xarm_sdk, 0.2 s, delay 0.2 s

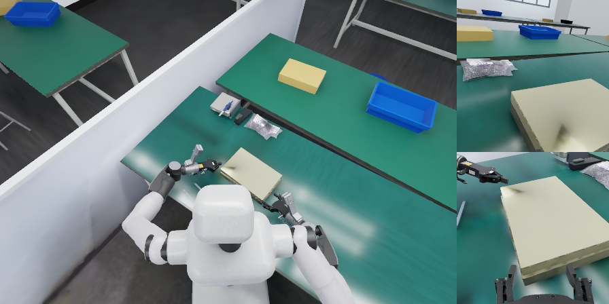R 280 -225 77, 77 48 -43, 50 -86 -8, 70. L 505 24 70, 31 -89 -34, -91 -38 15, 0. Camera -154 14 1256, 53 -3 -85, -5 -100 0
right.set_servo_cartesian([279.7, -225.0, 76.6, -169.5, -64.2, 20.3])
right.set_gripper_position(845)
left.set_servo_cartesian([504.7, 23.6, 70.3, 156.1, -68.0, -45.3])
left.set_gripper_position(0)

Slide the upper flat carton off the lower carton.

right.set_servo_cartesian([291.5, -231.4, 78.3, -166.7, -55.6, 22.7])
right.set_gripper_position(850)
left.set_servo_cartesian([516.6, 17.1, 70.0, 154.6, -60.4, -36.7])
